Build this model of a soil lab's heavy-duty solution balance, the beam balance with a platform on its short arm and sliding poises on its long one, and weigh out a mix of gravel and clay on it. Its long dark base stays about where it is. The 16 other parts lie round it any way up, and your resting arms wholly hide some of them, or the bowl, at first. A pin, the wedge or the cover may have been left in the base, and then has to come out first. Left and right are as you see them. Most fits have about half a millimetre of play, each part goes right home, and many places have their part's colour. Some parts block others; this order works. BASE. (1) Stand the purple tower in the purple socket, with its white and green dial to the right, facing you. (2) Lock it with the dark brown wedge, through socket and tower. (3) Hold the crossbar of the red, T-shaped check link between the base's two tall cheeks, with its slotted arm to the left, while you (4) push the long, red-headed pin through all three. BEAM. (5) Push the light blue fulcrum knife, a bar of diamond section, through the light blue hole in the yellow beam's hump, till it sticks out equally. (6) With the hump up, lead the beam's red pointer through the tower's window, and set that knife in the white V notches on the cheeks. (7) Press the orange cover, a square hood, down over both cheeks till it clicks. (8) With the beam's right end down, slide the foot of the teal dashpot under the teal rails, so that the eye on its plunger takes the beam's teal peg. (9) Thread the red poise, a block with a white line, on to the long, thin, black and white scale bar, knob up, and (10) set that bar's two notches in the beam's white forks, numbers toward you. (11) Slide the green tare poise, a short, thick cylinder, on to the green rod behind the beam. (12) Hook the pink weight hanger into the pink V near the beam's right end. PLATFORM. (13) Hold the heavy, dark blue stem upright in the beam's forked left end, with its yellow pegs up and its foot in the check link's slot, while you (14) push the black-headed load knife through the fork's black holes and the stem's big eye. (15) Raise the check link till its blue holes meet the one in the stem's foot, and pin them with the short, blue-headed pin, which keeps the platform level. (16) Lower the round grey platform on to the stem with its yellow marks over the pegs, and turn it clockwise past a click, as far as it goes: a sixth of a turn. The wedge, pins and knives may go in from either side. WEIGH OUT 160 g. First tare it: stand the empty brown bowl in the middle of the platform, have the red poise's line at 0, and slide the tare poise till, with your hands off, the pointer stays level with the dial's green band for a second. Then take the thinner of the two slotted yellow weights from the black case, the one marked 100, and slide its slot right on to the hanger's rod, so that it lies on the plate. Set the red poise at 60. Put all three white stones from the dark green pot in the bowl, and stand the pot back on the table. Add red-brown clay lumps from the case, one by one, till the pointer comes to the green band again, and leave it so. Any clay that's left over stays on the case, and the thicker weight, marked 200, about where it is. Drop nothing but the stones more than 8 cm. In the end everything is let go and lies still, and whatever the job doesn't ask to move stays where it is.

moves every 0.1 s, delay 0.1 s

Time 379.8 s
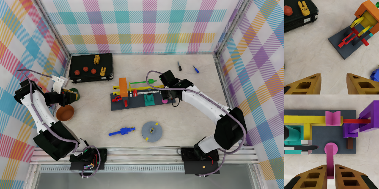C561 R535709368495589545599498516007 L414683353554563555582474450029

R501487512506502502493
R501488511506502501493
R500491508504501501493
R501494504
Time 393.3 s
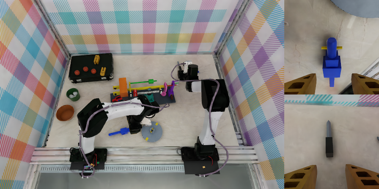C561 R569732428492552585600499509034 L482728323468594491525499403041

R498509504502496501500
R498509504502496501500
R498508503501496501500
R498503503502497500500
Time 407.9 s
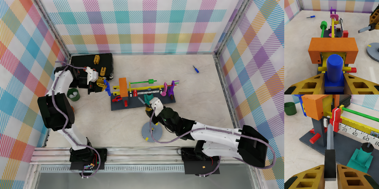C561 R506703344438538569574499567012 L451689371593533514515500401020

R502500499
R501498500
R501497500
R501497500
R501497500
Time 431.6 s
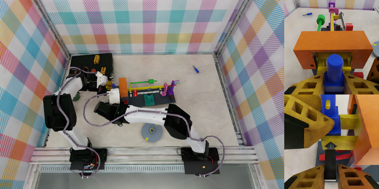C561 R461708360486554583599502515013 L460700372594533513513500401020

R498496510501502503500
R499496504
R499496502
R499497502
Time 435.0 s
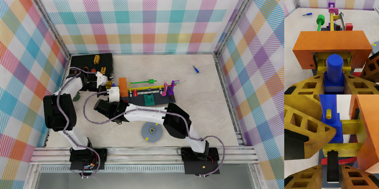C561 R460708363485554583599505514019 L460700372594533513513500401020

R503500500
R503500500
R504497493
R505494486
R507487473
R510479461
R510481464
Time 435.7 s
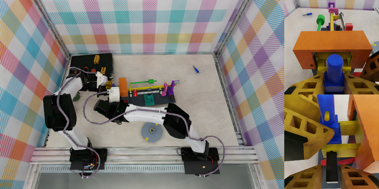C561 R461707363487552585599505512019 L460700372594533513513500401020

R508484468498497498500
R508485476497497499500
R508487481497497499500
R508489481497497499500
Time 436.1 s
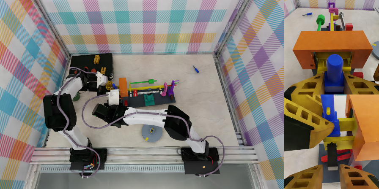C561 R461705359488550586599505511019 L460700372594533513513500401020

R508490481497497498500
R507492483497497498500
R504497486497498498500
R503505492497499497500
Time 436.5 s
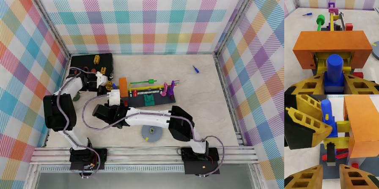C561 R462700355486550585599506512019 L460700372594533513513500401020

R502509497498499497500
R501508499
R499507499
R498503500
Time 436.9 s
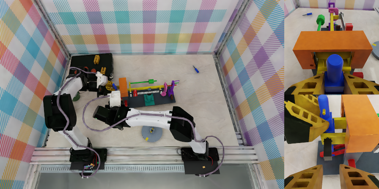C561 R464701354487552585599504513019 L460700372594533513513500401020

R497501500
R497501501
R498501501
R498500501
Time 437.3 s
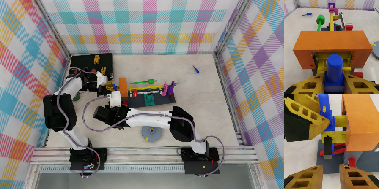C561 R464702354487553584599504513019 L460700372594533513513500401020

R498500501
R498500501
R498500501
R498500501
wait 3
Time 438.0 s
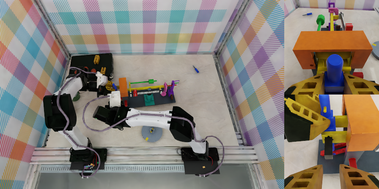C561 R463702354487553584599504513019 L460700372594533513513500401020

hold
hold
L500500501500500500517
L500500501500500500517
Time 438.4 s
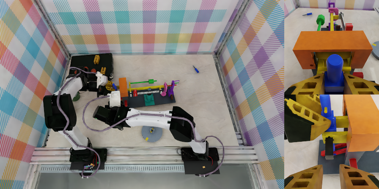C561 R463702354486552584599505513019 L460700372594533513513500401020

L494497500500500500514
L487494499
L483492498
L481490500
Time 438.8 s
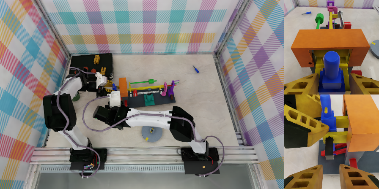C561 R463702354486552584599505513019 L458699372593534513513501401035

L484493498
L488494497
L489495497
L489494498
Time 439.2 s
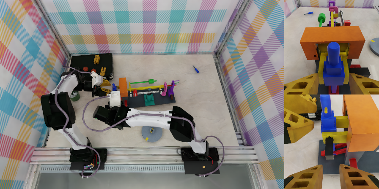C561 R463702354486552584599505513019 L454698371593534513513502401035

L489494498
L490494499
L492495499
L495497500497499498500
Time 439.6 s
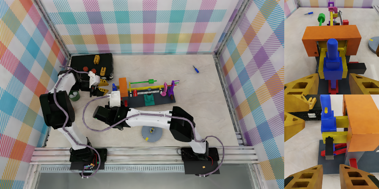C561 R463702354486552584599505513019 L451697371593534513513502401035

L497498500497499499500
L497498501497499499500
L497498501497499498500
L498497501497499498500
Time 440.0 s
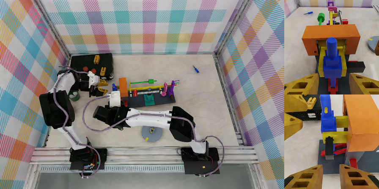C561 R463702354486552584599504513019 L451697370593534513513502401035

L498497502
L499497502
L499498501
hold
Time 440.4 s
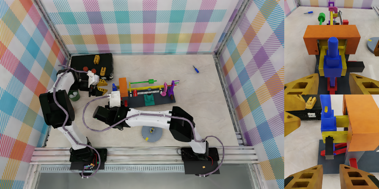C561 R463702354486552584599504513019 L450696371593534512513499401035

hold
hold
L501498501
R515498500499501498515 L500499501497497498500
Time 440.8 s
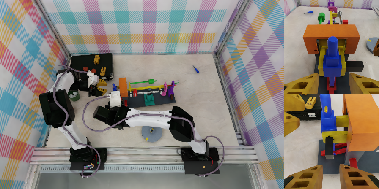C561 R463702354486552584599504513019 L450696370593534512513499401035

R530497500498502497515 L500500502494494497500
R537497500497502496508 L499501502492493497500
R546490499497503496500 L499502501491491497500
R550481499497503498500 L499500501491490497500
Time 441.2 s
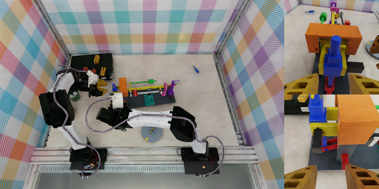C561 R468706353490554583599499513033 L450697371593533514517492402035

R555481498496503497500 L498498501491489497500
R545485497497502497500 L499494503495491498500
R545490496496502496500 L498494503495491498500
R548494495495502494500 L499496503494491498500
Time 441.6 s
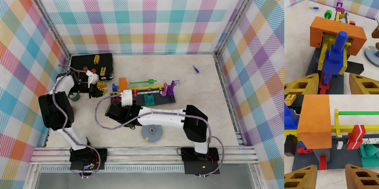C561 R481701354493555583599498510033 L449698371593533518525479406035

R555495494495503493500 L498497502492490498500
R546492495496503495500 L499496502495492498500
R547492495496502495500 L498495503495491498500
R550494494495502494500 L498496503494490498500
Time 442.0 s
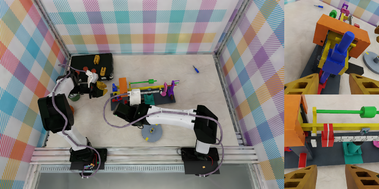C561 R493699354498558582600494507033 L449699371592533522533467412035

R557495494495503493500 L498496503493489498500
R546494494496502494500 L498495503496491499500
R546495494496501494500 L497496504496491499500
R549498493495501493500 L497498505495491500500
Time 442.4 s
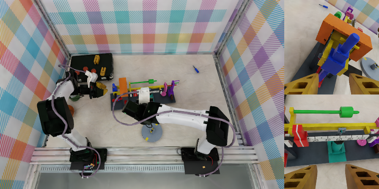C561 R504698354502559580599491504033 L449699371591533526538458418035

R557499493494502491500 L496499504493490500500
R547497493495501493500 L497498504496491501500
R546499496495500494500 L496498504496491501500
R549504498494499494500 L496500504495490502500
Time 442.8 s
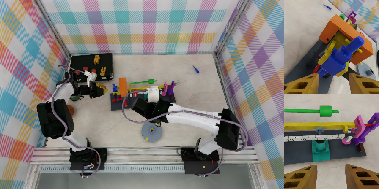C561 R517696354507561579599486502033 L449699371590532529543446427035

R555506501494500494500 L495501505493489502500
R541503499495499496500 L495501505496490503500
R535506503496497498500 L495500506496490503500
R534510508495496499500 L495500506495489502500
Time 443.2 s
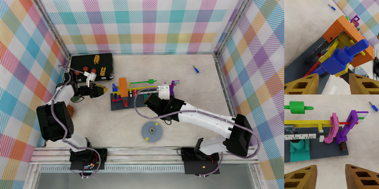C561 R531697356511564576598481501033 L448700371588534532547437438035

R540514514495496500500 L495500506494488502500
R527507511497495502500 L496500505497490503500
R521505511498493504500 L496499506497490503500
R521506514499492504500 L496499506496490503500
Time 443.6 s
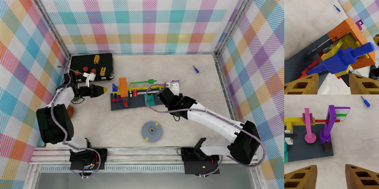C561 R543701361515568572598479500033 L448700371586536535550431448035

R528509518499492505500 L496500506494489502500
R520506514500493504500 L496500506497491503500
R516502513501491505500 L497500506497490503500
R517500515503490505500 L496500506496489503500
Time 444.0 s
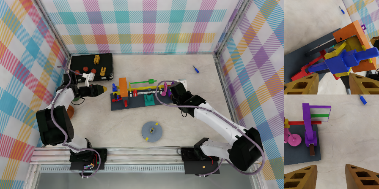C561 R554705366513571570598480502033 L447701372584538538552424460035

R527501517503491505500 L496499506495488503500
R520499513504492505500 L496498506498490503500
R516496513505489505500 L496498507497490503500
R518494515506488504500 L496499507496489503500
